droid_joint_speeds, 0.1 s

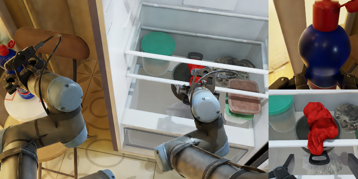R joints -56 -90 -143 3 66 25, 520 -165 504, 70 0 -71, -1 -100 0, 88. L joints -60 -59 -145 -5 118 -15, 343 422 704, 43 80 -42, 88 -47 1, 48. Camera -91 -39 1372, 54 10 -84, 19 -98 0

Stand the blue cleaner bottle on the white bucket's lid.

[0.00, 0.00, 0.00, 0.00, 0.00, 0.00, 0.00, 0.00, 0.01, 0.01, -0.01, 0.00, 0.00, 0.91]
